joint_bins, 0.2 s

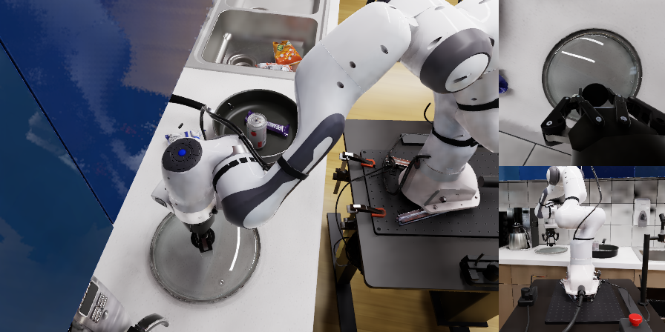R joints 21 32 1 -101 -2 131 3, 613 241 59, -1 -3 -100, -32 95 -3, 59. Camera 488 640 898, 2 -60 -80, -100 -4 0

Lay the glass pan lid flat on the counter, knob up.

128 128 128 127 128 130 127 55
